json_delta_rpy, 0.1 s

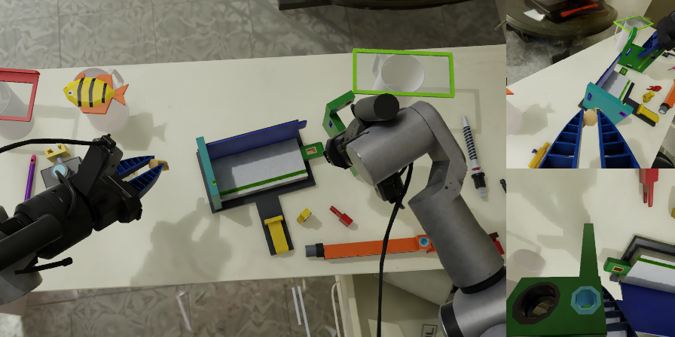R 497 -127 94, 31 9 -95, -51 85 -9, 14. L 413 200 182, 59 -62 -51, -64 -75 18, 17. Camera 138 31 1125, 28 1 -96, 2 -100 0

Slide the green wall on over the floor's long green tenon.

{"right": {"position": {"x": 1.1, "y": 4.2, "z": -0.6}, "rotation": {"roll": 1.0, "pitch": 1.2, "yaw": -3.2}, "grip": 0.00}, "left": {"grip": 0.02}}
